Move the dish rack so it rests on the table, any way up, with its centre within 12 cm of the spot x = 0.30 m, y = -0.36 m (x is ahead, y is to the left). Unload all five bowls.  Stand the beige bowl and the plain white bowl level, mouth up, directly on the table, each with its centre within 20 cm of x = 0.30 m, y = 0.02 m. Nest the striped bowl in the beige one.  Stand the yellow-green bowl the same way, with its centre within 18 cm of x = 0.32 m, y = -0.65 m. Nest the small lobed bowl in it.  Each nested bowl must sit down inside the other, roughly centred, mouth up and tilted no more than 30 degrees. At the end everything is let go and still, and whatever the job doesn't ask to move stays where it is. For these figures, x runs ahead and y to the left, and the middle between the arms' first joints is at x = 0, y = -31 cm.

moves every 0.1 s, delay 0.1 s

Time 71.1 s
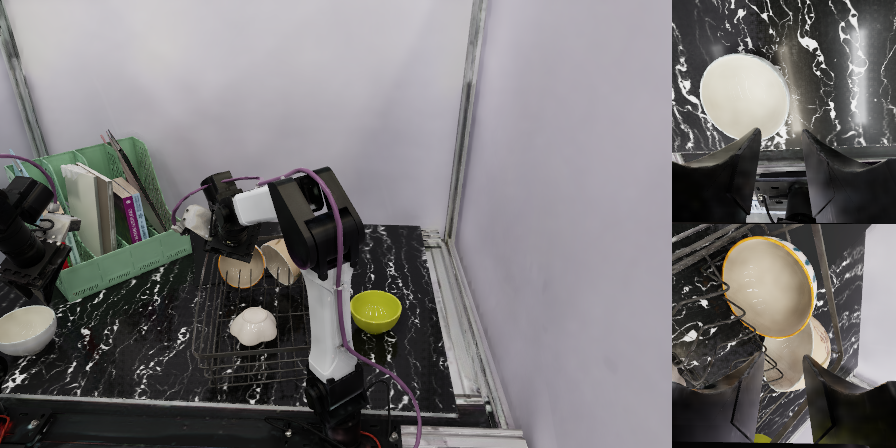C529 R451645487478568570522433571037 L357648446495590543596515478039

R489481514517494496500
R491482513516495496500
R491485512516494495500
R490486510516494495500
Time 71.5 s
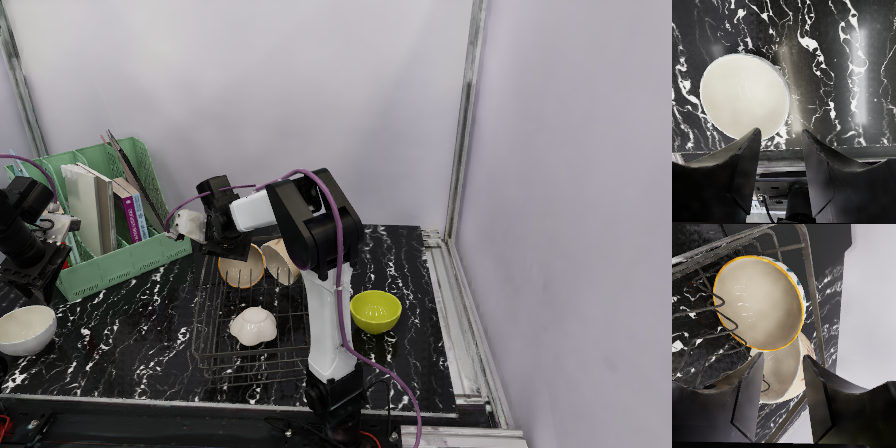C529 R448644489475562574513426566037 L357648446495590543596515478039

R489486510516494495500
R492486510514496496500
R495486510511498498500
R498487509509500499500
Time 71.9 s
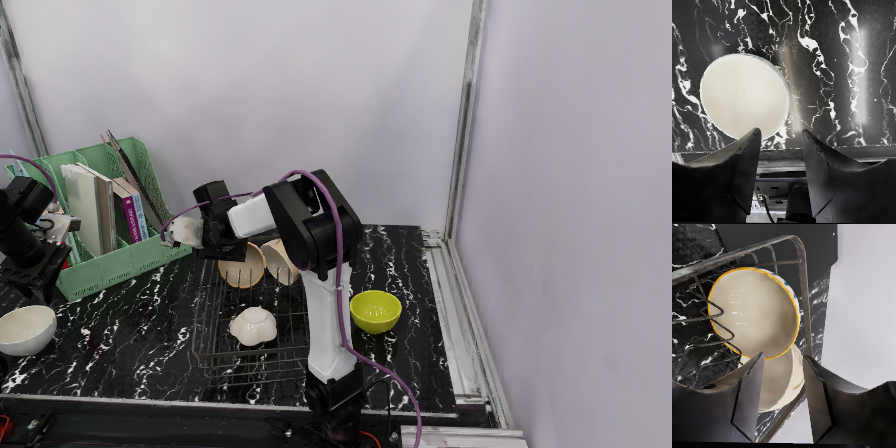C529 R445643489472558577506421561037 L357648446495590543596515478039

R499488508508501500500
R500489507508502500500
R500489507507502500500
R500491506506502500500
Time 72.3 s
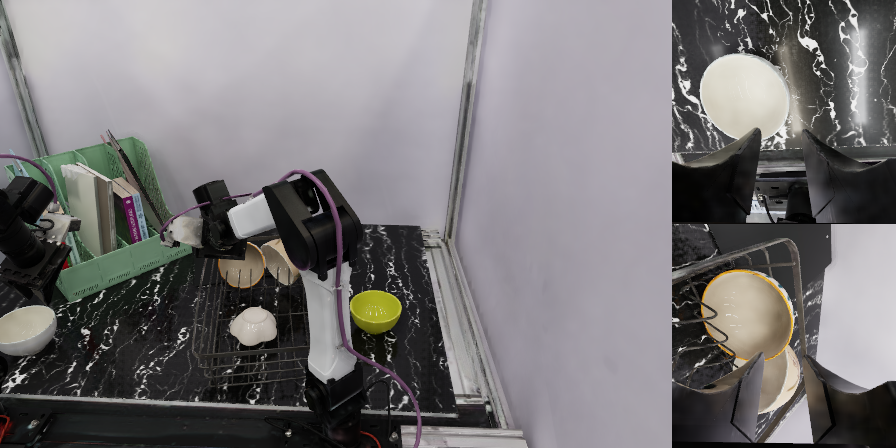C529 R445642490472556578505420560037 L357648446495590543596515478039

R499493504505501500500
R499496502503500500500
hold
hold
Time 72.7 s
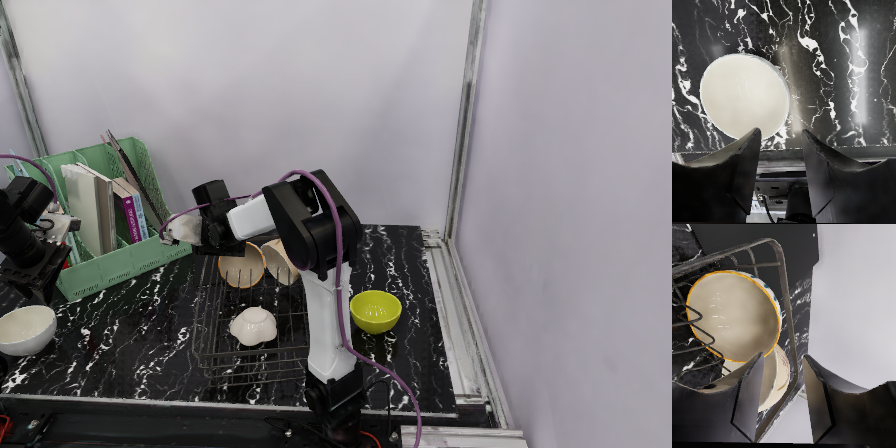C529 R445640491473552581506417555037 L357648446495590543596515478039

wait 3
R499504504
R498507508
R496512515
R496512520
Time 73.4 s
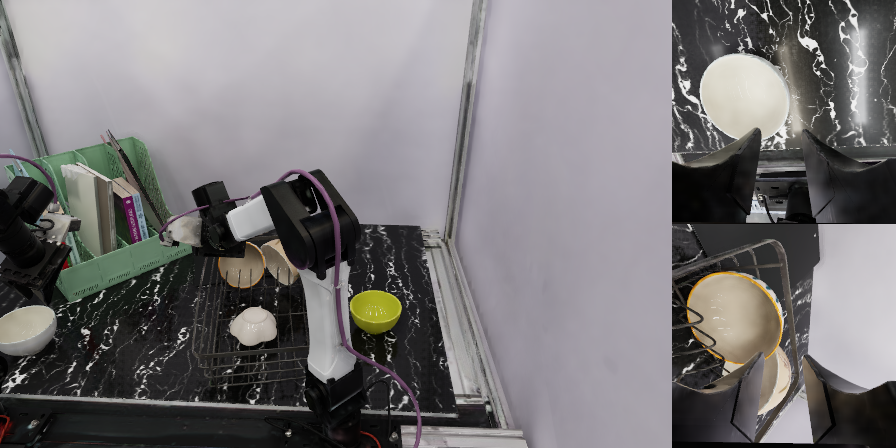C529 R445642492474553581505417556037 L357648446495590543596515478039

R495508523
R496501526503499503500
R495495528504499505500
R494491527504498505500
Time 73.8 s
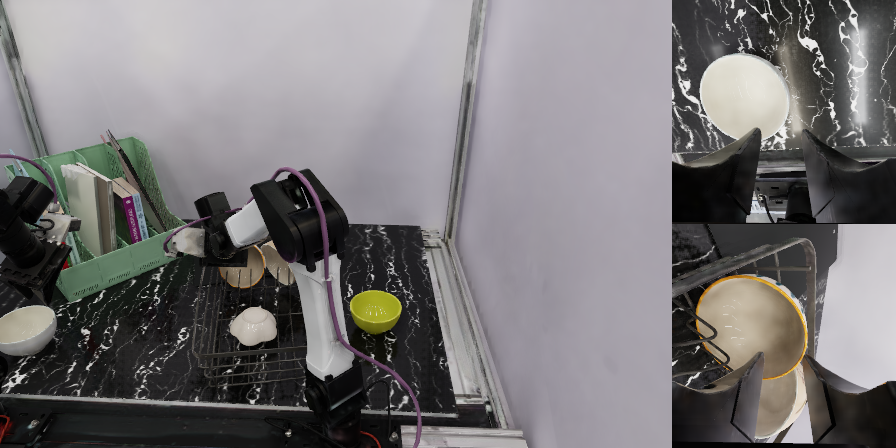C529 R446650496476556579502419559037 L357648446495590543596515478039

R493489523504498505500
R494489520503498505500
R494491517501498505500
R494491516500498505500
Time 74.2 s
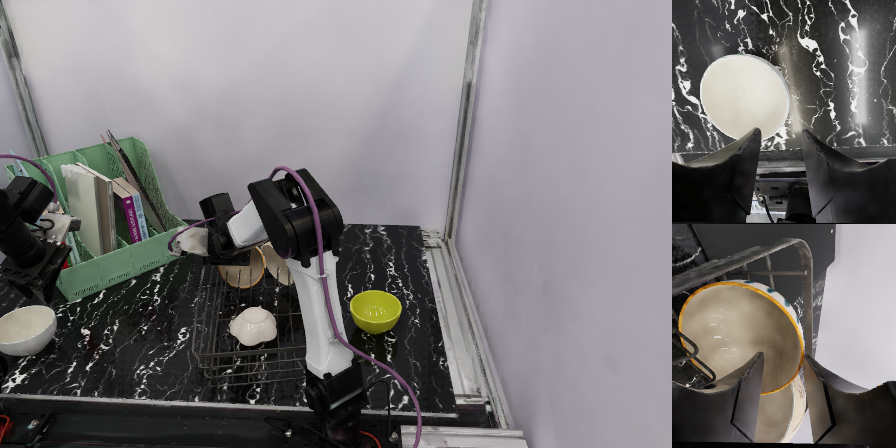C529 R446652500476555580503418558037 L357648446495590543596515478039

R495490515501499504500
R495492514499499504500
R496495513498499504500
R497495512498499504500
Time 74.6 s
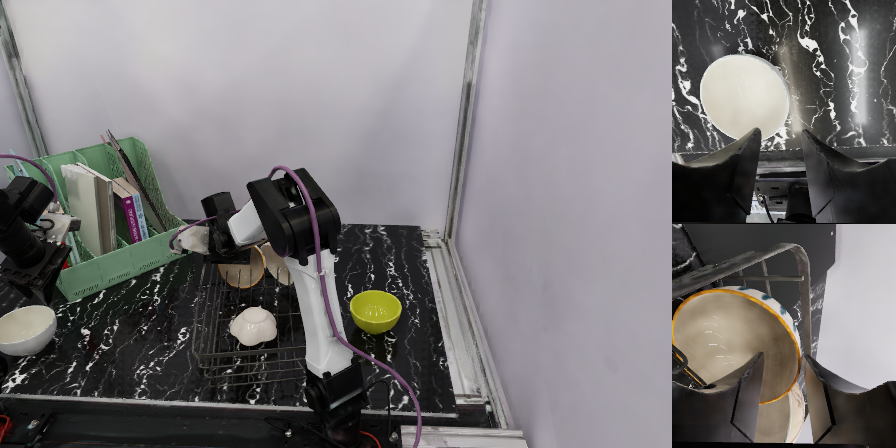C529 R445653503475556579504419558037 L357648446495590543596515478039

R498495509498499503500
R498494506498499503500
R497493505499499503500
R497492505499499503500
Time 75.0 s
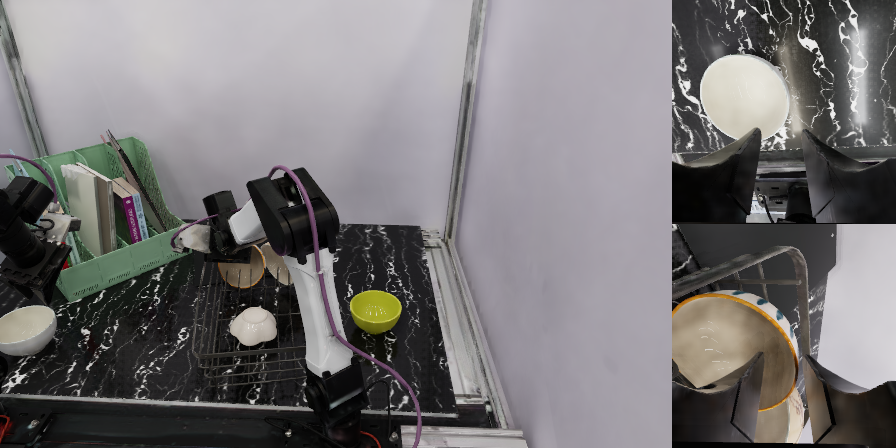C529 R445653504474556579504419559037 L357648446495590543596515478039

R498493505
R498493505
R499496503
hold
